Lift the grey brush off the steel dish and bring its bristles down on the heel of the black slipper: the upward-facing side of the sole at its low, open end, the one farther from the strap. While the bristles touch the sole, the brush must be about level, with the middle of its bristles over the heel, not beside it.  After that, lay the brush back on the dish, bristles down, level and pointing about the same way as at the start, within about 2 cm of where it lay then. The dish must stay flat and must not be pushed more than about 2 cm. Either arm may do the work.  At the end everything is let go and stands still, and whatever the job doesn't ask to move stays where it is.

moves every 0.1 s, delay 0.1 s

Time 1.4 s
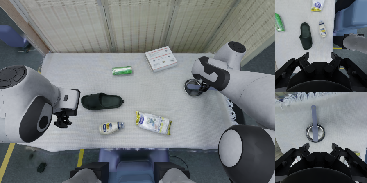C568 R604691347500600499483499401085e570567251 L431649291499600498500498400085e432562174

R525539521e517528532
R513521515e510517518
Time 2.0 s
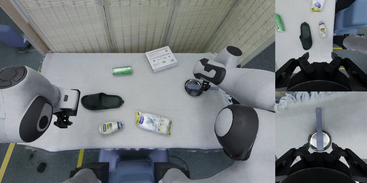C568 R610700352500600499482499402085e574574259 L431649291499600498500498400085e432562174

R500502502
R500503501
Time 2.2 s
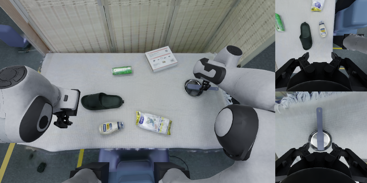C568 R610700353500600499483499402085e574574259 L431649291499600498500498400085e432562174

R500503501
R500502501
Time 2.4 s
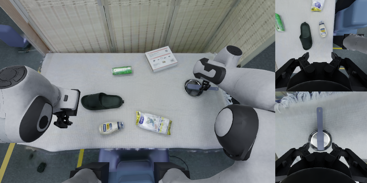C568 R610701352500600499483499401085e574574260 L431649291499600498500498400085e432562174

R500502501
R500501502
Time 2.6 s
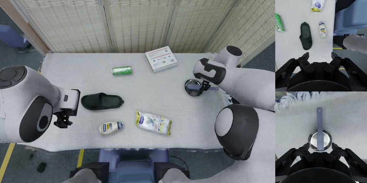C568 R610701352500600499483499401085e575574260 L431649291499600498500498400085e432562174

hold
hold
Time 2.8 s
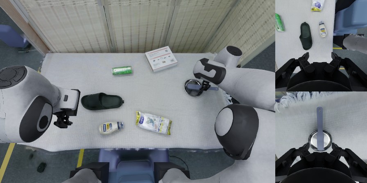C568 R610701353500600499483499401085e575574260 L431649291499600498500498400085e432562174

hold
hold
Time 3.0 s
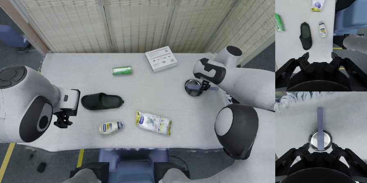C568 R610701353500600500483500401085e575575260 L431649291499600498500498400085e432562174

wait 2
R500510500500500500491
R501520501500499500491
R501530501500499500486
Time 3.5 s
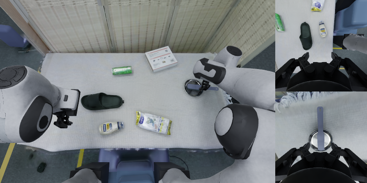C568 R610703353500600500483500401074e575576261 L431649291499600498500498400085e432562174

R501534501500499500492
R501531501500499500495
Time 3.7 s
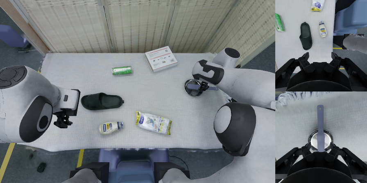C568 R610707353500600500484500401068e576577263 L431649291499600498500498400085e432562174

R501526502
R501519502
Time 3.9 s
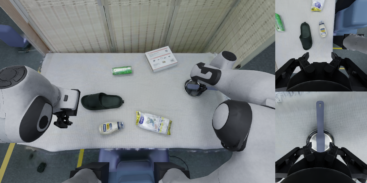C568 R610712353500600500484500401068e576579265 L431649291499600498500498400085e432562174

R501514503
R500511502
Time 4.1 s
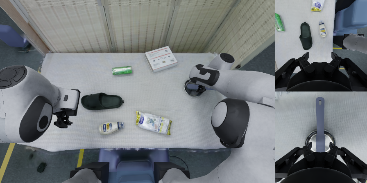C568 R610715353500600500484500401068e577581266 L431649291499600498500498400085e432562174

R500508502
R500508502
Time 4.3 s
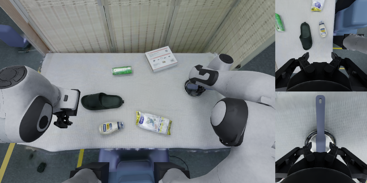C568 R610716353500600500484500401068e577582267 L431649291499600498500498400085e432562174

R500508501
R500509501
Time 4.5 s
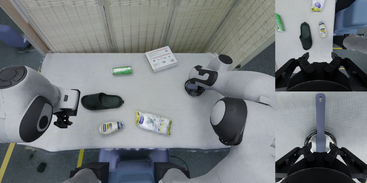C568 R610718353500600500484500401068e577582267 L431649291499600498500498400085e432562174

R500508501
R500505501
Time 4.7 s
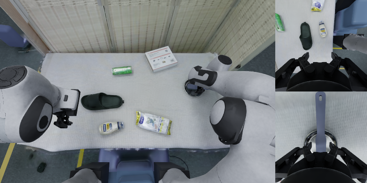C568 R610719353500600500484500401068e578583268 L431649291499600498500498400085e432562174

R501502501
hold
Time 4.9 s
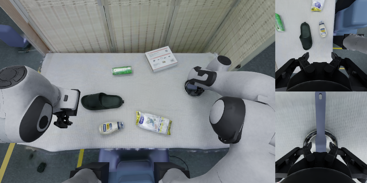C568 R610719353500600500484500401068e578583268 L431649291499600498500498400085e432562174

hold
hold
